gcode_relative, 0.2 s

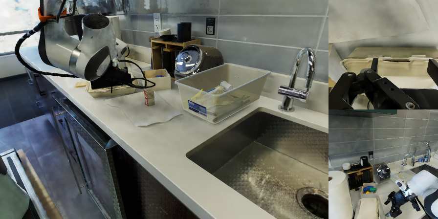R 476 305 75, 33 54 -77, -85 52 0, 75. Camera 77 -441 370, 60 65 -46, 72 -70 -5

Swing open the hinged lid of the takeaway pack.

G91 G1 X0.4 Y-0.1 Z0.2 A0.0 B0.0 C0.0 S74.4
